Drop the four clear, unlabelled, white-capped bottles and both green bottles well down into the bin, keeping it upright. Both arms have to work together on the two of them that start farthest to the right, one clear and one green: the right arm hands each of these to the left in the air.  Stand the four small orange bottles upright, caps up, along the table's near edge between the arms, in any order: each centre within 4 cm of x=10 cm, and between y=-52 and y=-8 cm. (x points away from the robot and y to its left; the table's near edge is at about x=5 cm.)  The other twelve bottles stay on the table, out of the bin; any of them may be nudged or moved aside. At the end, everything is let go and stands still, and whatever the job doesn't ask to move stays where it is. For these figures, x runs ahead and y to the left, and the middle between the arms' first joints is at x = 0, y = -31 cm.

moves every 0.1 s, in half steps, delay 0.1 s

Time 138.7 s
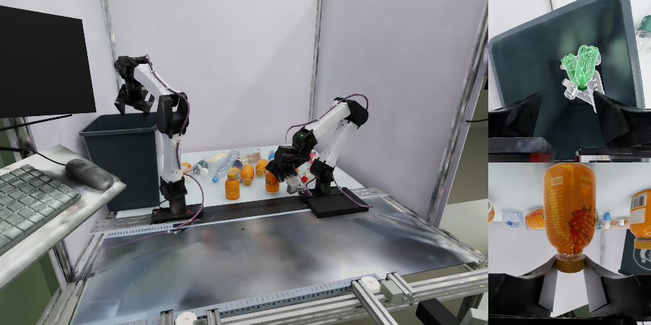C522 R521625537455567559420500439039 L377564541476572565595530502086

R502518506507502508490
R500512506507502508490
R502508506508502506490
R502504506508502506490
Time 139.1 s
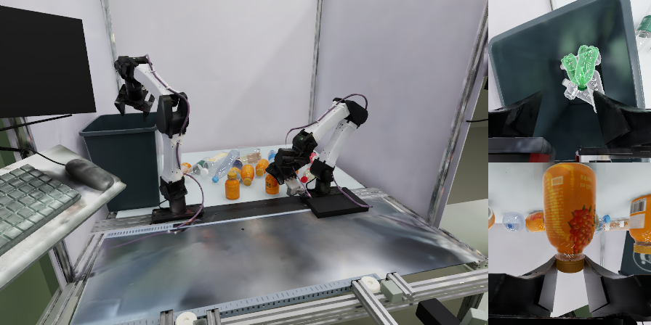C522 R521627537455567559421500439039 L377564541476572565595530502086

R504502506510502507490
R504502506510502507490
R503504508510502507490
R504502506508502504490
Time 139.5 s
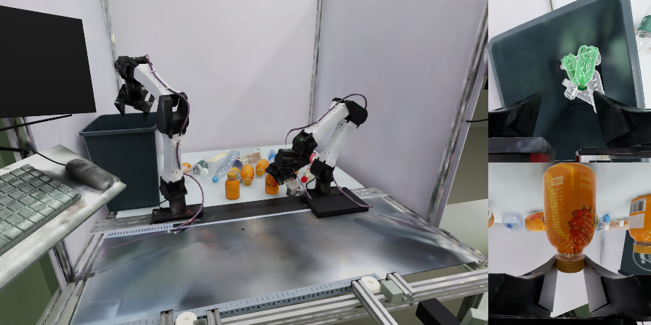C522 R521627537454566559421500439039 L377564541476572565595530502086

R502500506504502504490
R500500502502502502528
R500500500500500500528
R500500500500500500527
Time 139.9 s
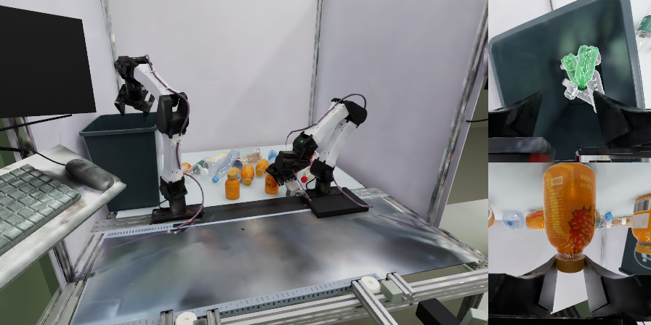C522 R522627538453563562420500440051 L377564541476572565595530502086

hold
hold
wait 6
R509478489
R518454475
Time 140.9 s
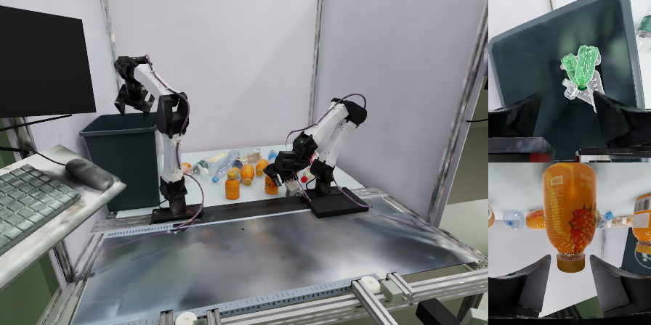C522 R522627538453563562420500440065 L377564541476572565595530502086

R524414467
R524376467498506502500
R531356484496520508500
R540354501493528510500
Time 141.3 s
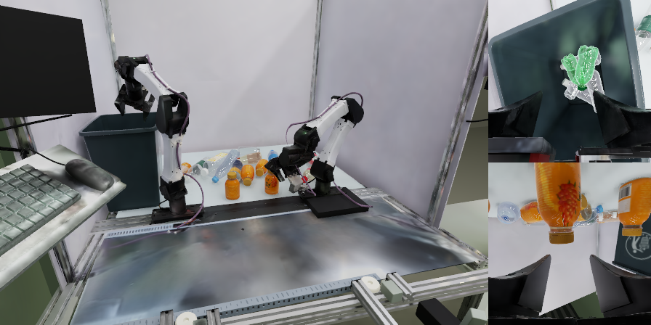C522 R522616531450564557423496437065 L377564541476572565595530502086

R543386521491538513500
R542416531489544517500
R534446532489546521500
R524460528484548525500
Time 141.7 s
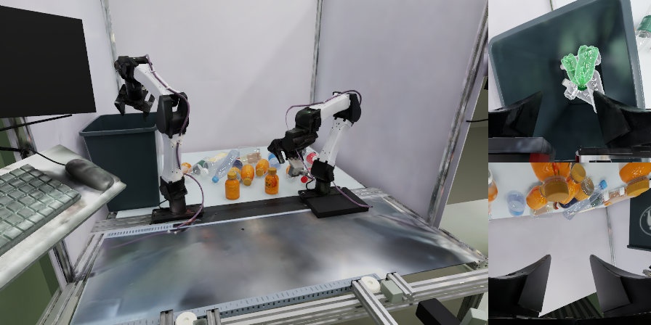C522 R526600530452565559415483450065 L377564541476572565595530502086

R517466523482548531500
R511470521480548535500
R509474521480548537500
R505476518480548539500
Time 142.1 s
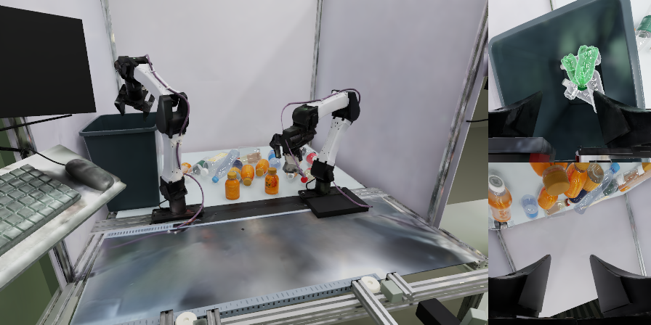C522 R528597532457564563410470469065 L377564541476572565595530502086

R503478516480548539500
R499482514480548539500
R497484512479548541500
R495486512479546541500
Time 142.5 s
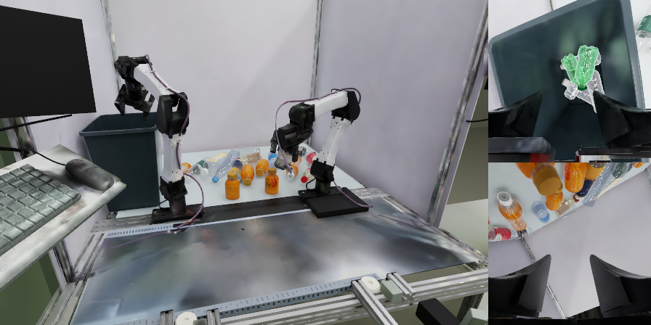C522 R528597534460564566412454491065 L377564541476572565595530502086

R493488510479546543500
R490490507479546545500
R488492507479546547500
R484494505479546547500
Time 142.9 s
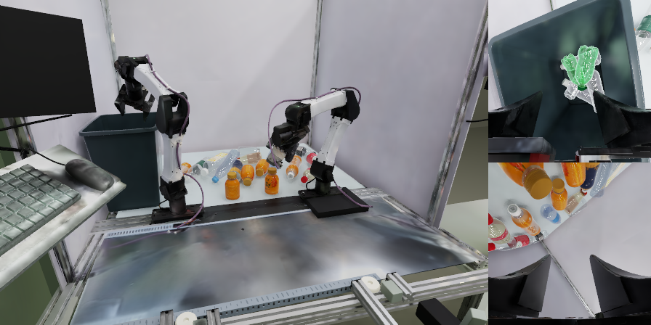C522 R529597535464564568420441513065 L377564541476572565595530502086

R482496505479548547500
R480496503479548549500
R478500503479546549500
R478502503481546549500
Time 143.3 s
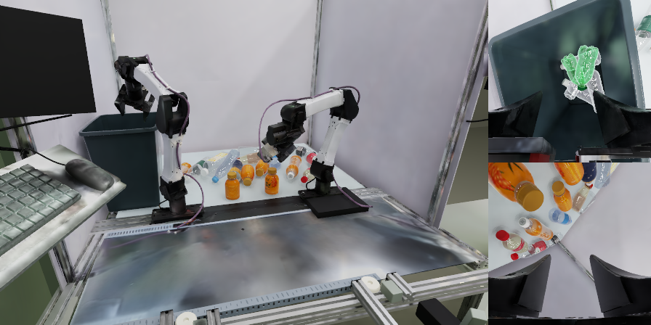C522 R528599536467564570436431533065 L377564541476572565595530502086

R476502502481546551496
R474502502481548551500
R472502502481548551500
R470502504481548551500
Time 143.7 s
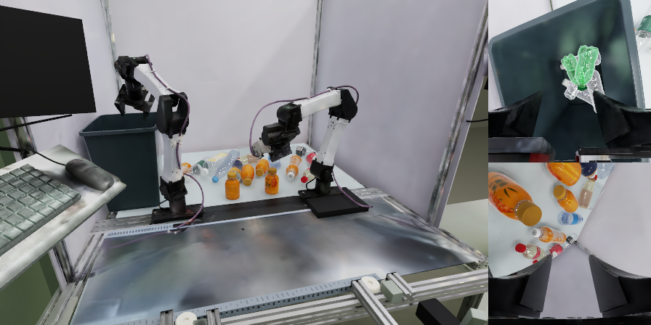C522 R526601536470564571458424550062 L377564541476572565595530502086

R468504504483546551500
R466506504483546551500
R464508502483546551500
R462508502483546553500
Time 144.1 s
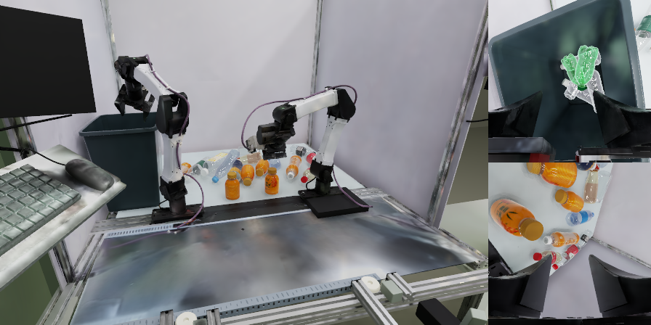C522 R524604537473564572483423562062 L377564541476572565595530502086

R462508504483548553500
R462508504483548553500
R460510505483548553500
R458512503483546551500
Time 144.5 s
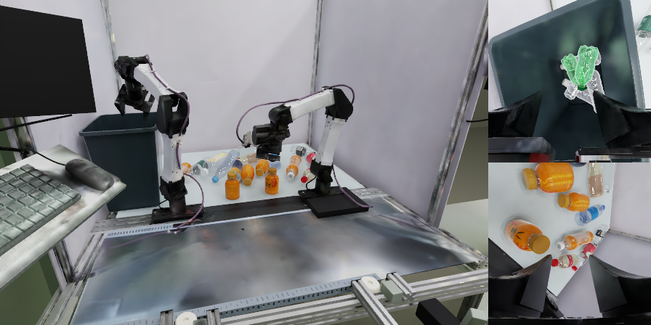C522 R521607538475564573511427567062 L377564541476572565595530502086

R456514503483546551500
R456514503483548551500
R454514505483548553500
R454514505483548553500
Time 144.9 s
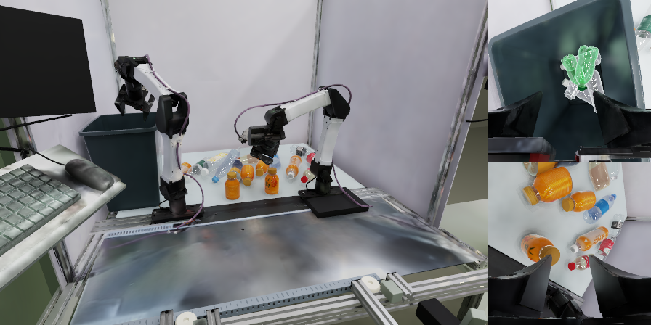C522 R518611538478563574537435566062 L377564541476572565595530502086

R453516507483548553500
R451518507483548551500
R451520507483548551500
R449520507483546551500
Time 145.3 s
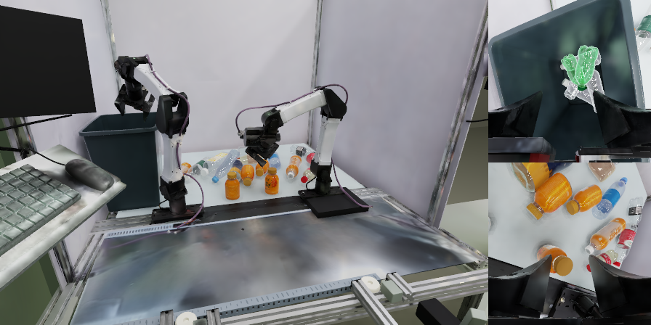C522 R514615540482563575562448559062 L377564541476572565595530502086

R449518507483546551500
R449520509483548551500
R451520511483548551500
R451520513483548551500
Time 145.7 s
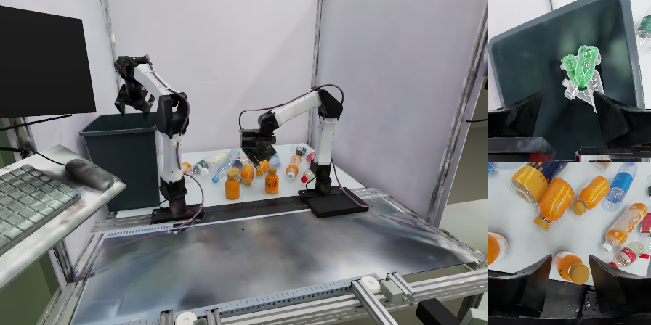C522 R510619541485564575581465546062 L377564541476572565595530502086

R451518515485548551500
R451520515485548551500
R455522515485546547500
R457518515487542543500
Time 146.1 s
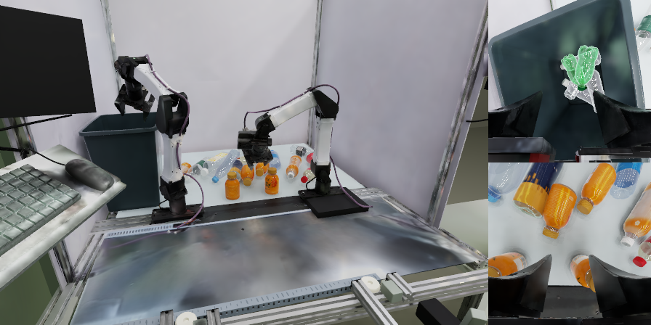C522 R505623543488565575594484529062 L377564541476572565595530502086

R463514514488536537500
R471508510490526527500
R473506510490522525500
R475506510493522524500
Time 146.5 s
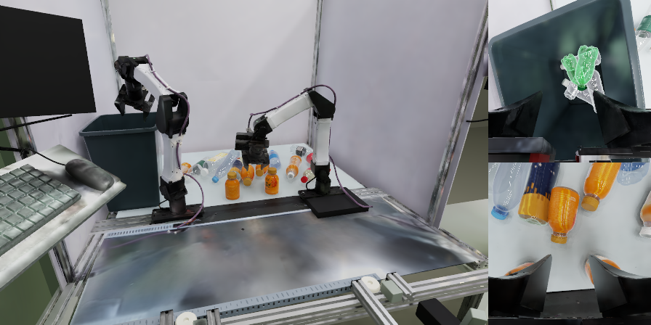C522 R502626545489566574599499515062 L377564541476572565595530502086

R477510513493524524500
R477514515493524522500
R481512513493520518500
R485508511493516514500
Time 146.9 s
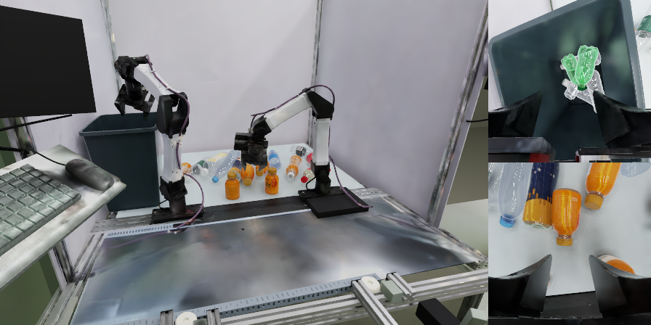C522 R500627546490566574599508507062 L377564541476572565595530502086

R490504507493510510500
R492502505496508506500
R494502506496506504500
R494502506496506504500
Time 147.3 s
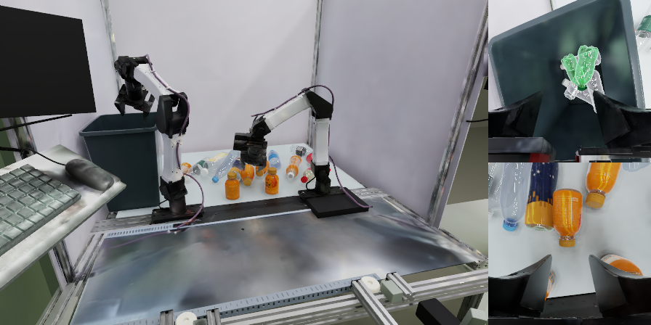C522 R499628546490567574599512503062 L377564541476572565595530502086

R494502506
R494498504
R492496499
R492494499
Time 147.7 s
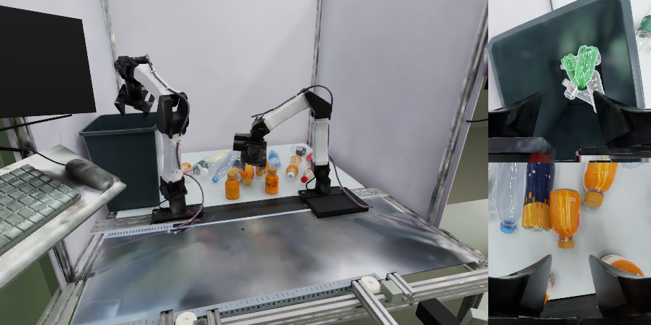C522 R499629547492568573599512500062 L377564541476572565595530502086

R492494499
R496496500
hold
hold
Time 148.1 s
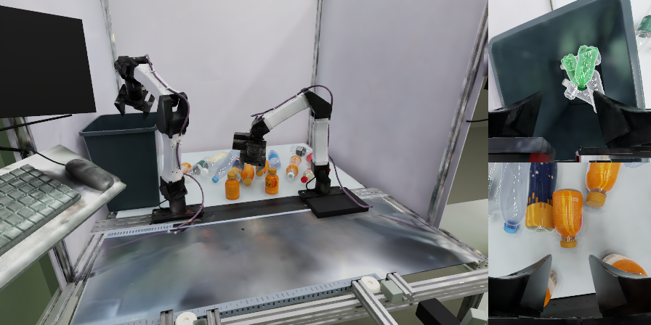C522 R498628547491568573599514500062 L377564541476572565595530502086

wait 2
R496516506
R489532511500498502500
R485548515
R489560519500496502500
R495574518
